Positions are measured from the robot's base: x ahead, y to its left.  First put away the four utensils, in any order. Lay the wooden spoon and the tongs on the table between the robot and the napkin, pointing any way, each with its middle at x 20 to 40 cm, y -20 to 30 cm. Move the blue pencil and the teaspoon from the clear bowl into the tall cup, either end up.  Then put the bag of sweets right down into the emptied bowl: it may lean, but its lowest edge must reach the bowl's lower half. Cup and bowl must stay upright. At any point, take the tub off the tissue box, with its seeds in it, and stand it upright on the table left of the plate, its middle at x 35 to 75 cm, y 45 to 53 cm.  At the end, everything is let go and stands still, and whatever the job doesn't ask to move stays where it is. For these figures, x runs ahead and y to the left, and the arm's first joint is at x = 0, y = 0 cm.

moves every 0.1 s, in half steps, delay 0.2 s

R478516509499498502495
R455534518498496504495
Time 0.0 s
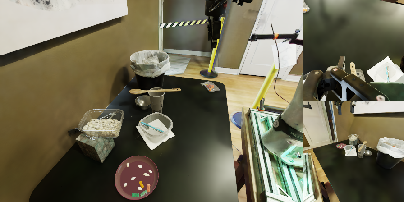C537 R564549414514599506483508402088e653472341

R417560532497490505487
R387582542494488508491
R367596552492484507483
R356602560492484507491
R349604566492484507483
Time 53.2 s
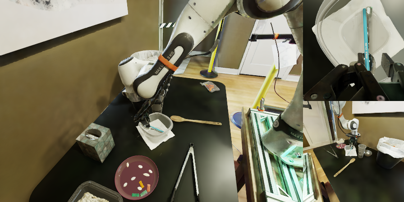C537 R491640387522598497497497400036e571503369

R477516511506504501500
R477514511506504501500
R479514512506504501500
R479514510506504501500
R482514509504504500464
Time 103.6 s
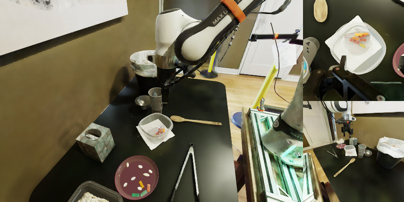C537 R512600382500600499489499401084e610473354

hold
hold
hold
hold
hold
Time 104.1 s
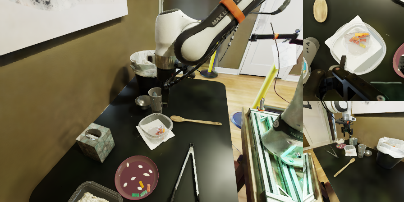C537 R512601382500600499489499401084e610473354

hold
hold
hold
hold
hold
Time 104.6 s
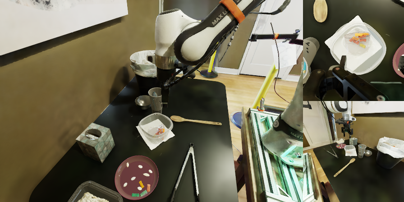C537 R512601382500600499489499401084e610473354

hold
hold
hold
hold
hold
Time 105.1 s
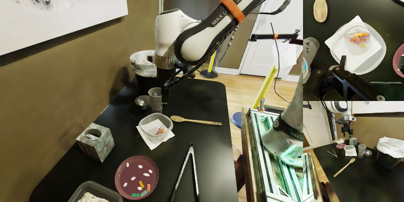C537 R512601382500600499489499401084e610473354

done
